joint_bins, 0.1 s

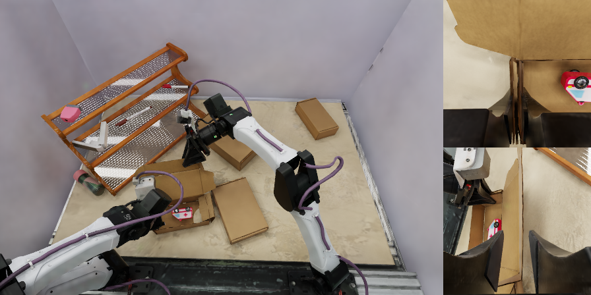R joints 37 136 127 -48 -64 -30, 334 126 162, -36 86 -36, 89 21 -40, 34. L joints -40 57 25 -35 -27 -48, 181 226 32, 56 12 -82, 23 -97 1, 7. Camera -89 -3 856, 56 1 -83, 3 -100 0

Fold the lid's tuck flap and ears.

128 128 127 129 128 128 60 128 128 128 128 128 128 0
